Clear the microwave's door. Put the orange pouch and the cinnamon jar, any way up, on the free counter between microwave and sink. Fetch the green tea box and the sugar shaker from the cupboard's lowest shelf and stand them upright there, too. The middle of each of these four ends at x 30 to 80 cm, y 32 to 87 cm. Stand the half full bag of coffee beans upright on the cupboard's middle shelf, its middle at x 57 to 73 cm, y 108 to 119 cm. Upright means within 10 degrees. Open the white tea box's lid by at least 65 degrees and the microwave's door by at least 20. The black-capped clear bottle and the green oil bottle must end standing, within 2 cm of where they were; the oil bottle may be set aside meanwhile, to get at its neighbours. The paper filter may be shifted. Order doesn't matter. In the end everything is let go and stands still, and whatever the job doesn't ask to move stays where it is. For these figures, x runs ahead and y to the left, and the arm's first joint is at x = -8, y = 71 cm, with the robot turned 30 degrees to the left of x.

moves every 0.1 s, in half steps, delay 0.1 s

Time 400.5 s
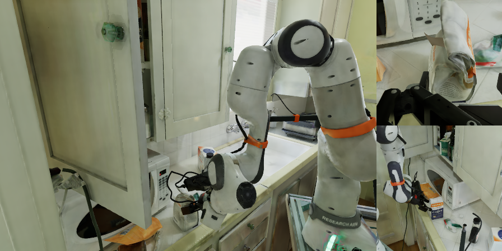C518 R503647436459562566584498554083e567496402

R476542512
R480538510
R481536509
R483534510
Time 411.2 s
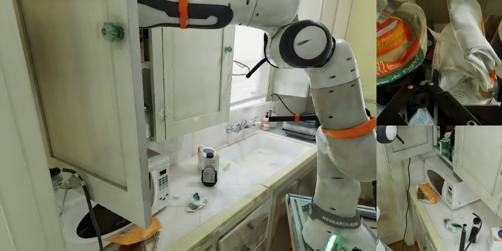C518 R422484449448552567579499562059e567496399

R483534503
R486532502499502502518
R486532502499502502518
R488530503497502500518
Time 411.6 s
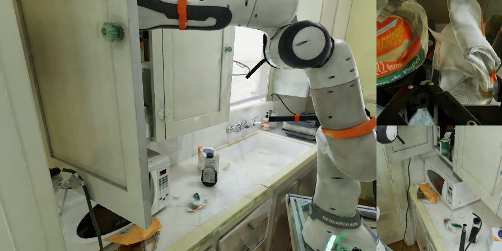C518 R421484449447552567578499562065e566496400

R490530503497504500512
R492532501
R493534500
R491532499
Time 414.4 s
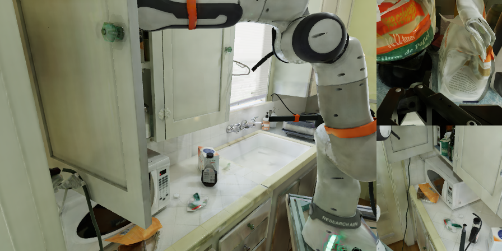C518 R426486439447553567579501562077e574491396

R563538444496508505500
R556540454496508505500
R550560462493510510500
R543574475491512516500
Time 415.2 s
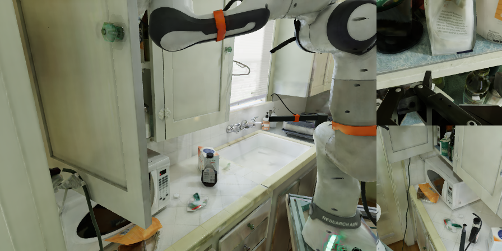C518 R437503429449553568584515551077e588485393

R532582483488512523500
R527564487489508519500
R527566487489508519500
R527568487489510522500
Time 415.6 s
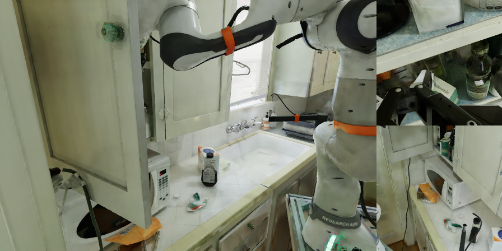C518 R440515427449553568586526545077e592484392

R528578488487512525500
R523562489490508520500
R524566488489510519500
R524566488488510521500
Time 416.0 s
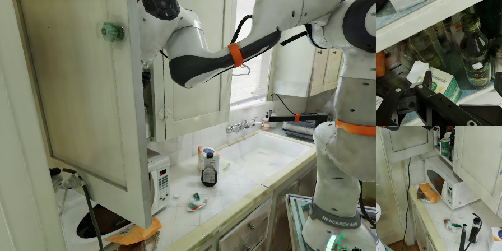C518 R444526426449552569586536537077e595483392

R525576483485512524500
R518558486490508520500
R519562484490510520500
R520564482489510522500
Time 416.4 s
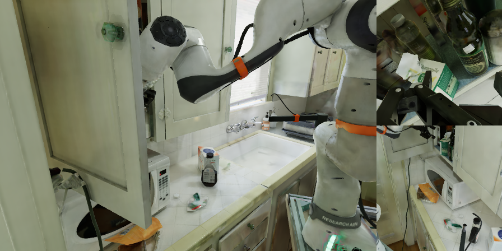C518 R447538425449551569584546528077e596483392

R522574479485512524500
R519556481489508519500
R519558481489510519494
R517562483488512521494
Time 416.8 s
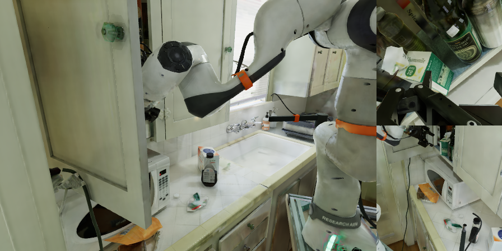C518 R450549423449551569581556518075e596483392

R520574480485514524500
R513558482489508519500
R510564483489508519488
R510568483488510521488
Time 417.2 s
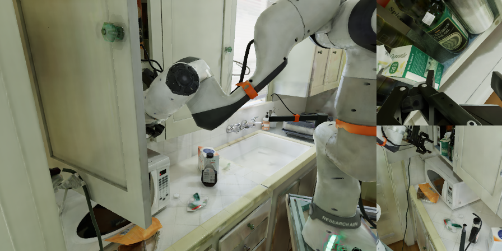C518 R454559421450551570576564509068e596483391

R511580481485514521491
R506564482488510516500
R504568481487510518500
R504570481488510521500
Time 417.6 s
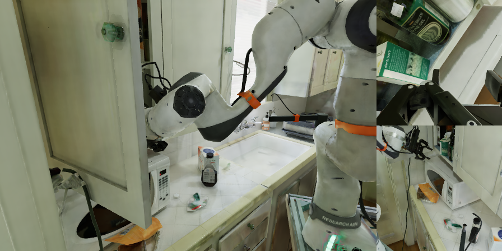C518 R458571419450551570571571499059e593484391

R508580479486512522500
R504564481488510516500
R504566478487508518500
R504568478488508521500
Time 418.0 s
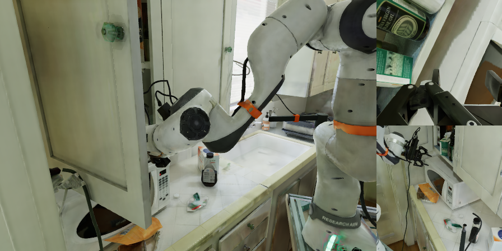C518 R461582418451552570564576489059e590485391

R508580476486510522500
R504566478488506516500
R502568477488506516500
R502570477487506518500
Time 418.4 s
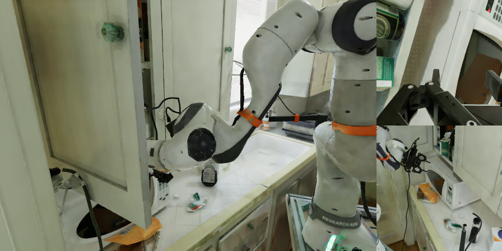C518 R463592416450552569557580481059e586486392

R506580475485506521500
R502564477488504516500
R503568475487502518500
R503570472486502519500
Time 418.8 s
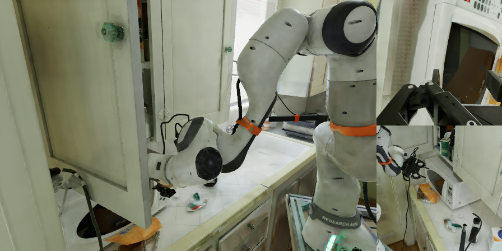C518 R466603414448552568549583474059e581487392

R506582472485502521500
R503566475488502516500
R502570474487500515500
R502570474485500517500
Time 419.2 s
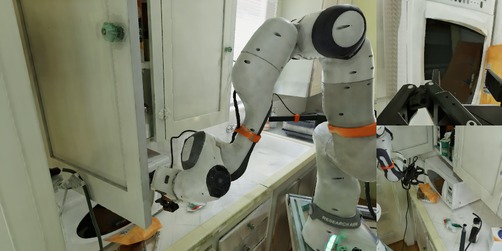C518 R469616411445553565541585466059e576490392

R504580471483498520500
R500564476487498515500
R502570474487498515500
R502572474485498517500
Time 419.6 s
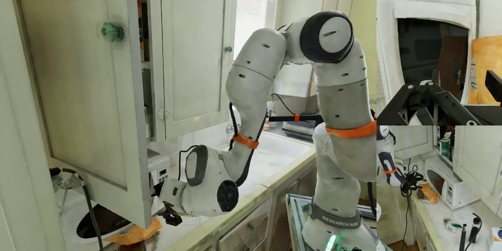C518 R472627409441554561534584459059e570493393

R503578472484498518500
R502566474487498515500
R499560474488498513500
R496550475488498513500
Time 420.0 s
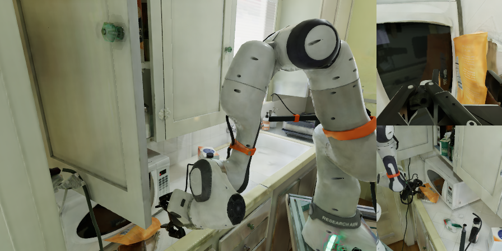C518 R474637407438554557529583452059e564497393

R495544476489496512500
R492538480492496511500
R491532481493498510500
R491526481494498508500
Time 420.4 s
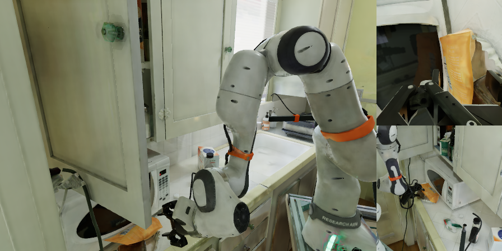C518 R476644405435554554525582448059e560500394

R490522483495498506500
R489518482495496506500
R487518483495496506500
R487518483495496506500
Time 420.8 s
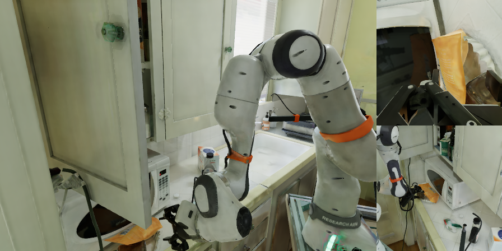C518 R477647405434554552524581446059e558502394

R488514486498498506500
R487510488
R485504487
R483502485
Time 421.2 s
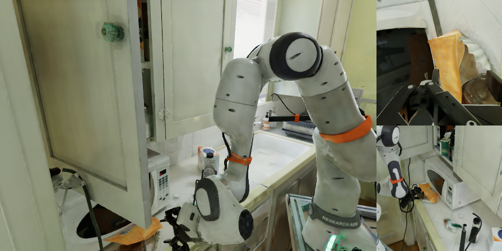C518 R477649404434554552523581445059e557503394

R482500487
R482500487
R485500489
R487502493
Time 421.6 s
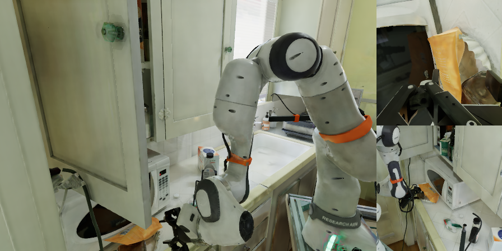C518 R476648403432553551522581446059e556504394

R492502497
R497502500
hold
hold
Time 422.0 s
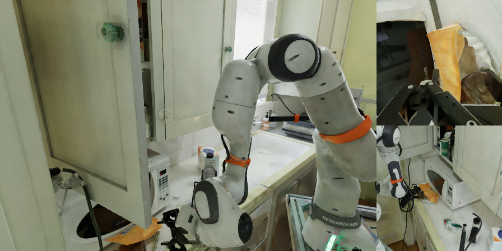C518 R475649402432553551522581446059e556504394

hold
hold
hold
hold
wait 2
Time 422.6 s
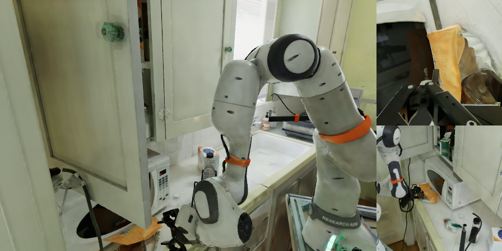C518 R475649403432553551522581445059e555505394

R483514513
R466528527
R449542540498498499500
R440554548
R443558545
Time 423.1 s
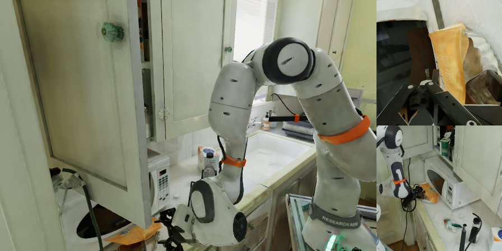C518 R470651407431552551522581446059e553508397

R447556538
R457548525
R464540519
R473530513
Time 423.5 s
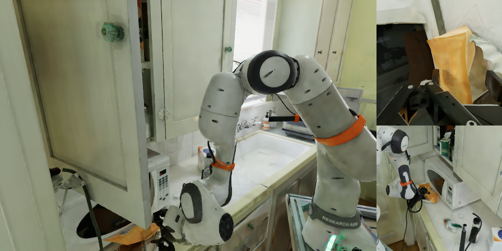C518 R463657412431552551521581445059e548513400

R481522509
R485516507
R491514506
R495514504501498496460
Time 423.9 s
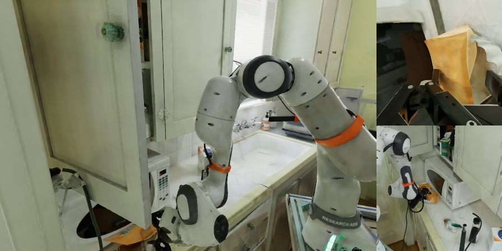C518 R461658413431552551521581445059e546515400

R498514503501498496460
R498514503501498496460
R502516501499498494460
R506520499500496493461
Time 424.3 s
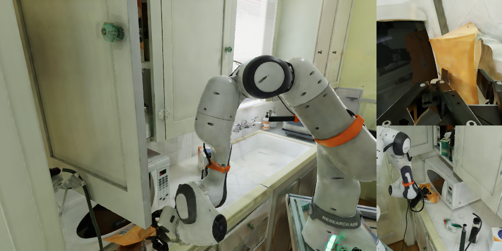C518 R460657414431551551520581445035e546515401

R506522499500496493464
R507522497499496492464
R507522497499498492464
R507520497499498494490
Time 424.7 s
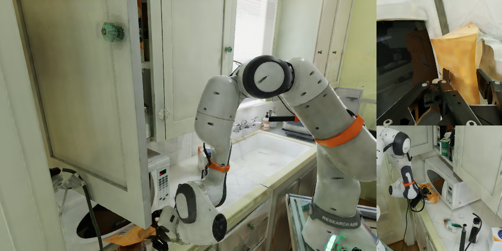C518 R460657414430551551520581446035e546515401

R507520497499498494490
R507520497499500494490
R507520497
R511496495
R513470492
R517446490
R520422490
